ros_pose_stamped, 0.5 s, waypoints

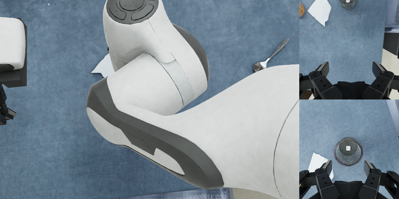R 374 17 183, 0 0 -100, -90 44 0, 63. L 342 244 329, 5 -1 -100, -100 -1 -5, 85. Camera 114 16 869, 33 -3 -94, -9 -100 0
right_pose: {position: {x: 0.3740, y: 0.0172, z: 0.1829}, orientation: {x: -0.530, y: 0.848, z: 0.000, w: 0.001}}
right_gripper: {position: 0.0633}
left_pose: {position: {x: 0.3423, y: 0.2444, z: 0.3286}, orientation: {x: -0.712, y: 0.702, z: -0.022, w: 0.015}}
left_gripper: {position: 0.0850}

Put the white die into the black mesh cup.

right_pose: {position: {x: 0.3720, y: 0.0173, z: 0.1869}, orientation: {x: -0.533, y: 0.846, z: 0.000, w: 0.002}}
right_gripper: {position: 0.0847}
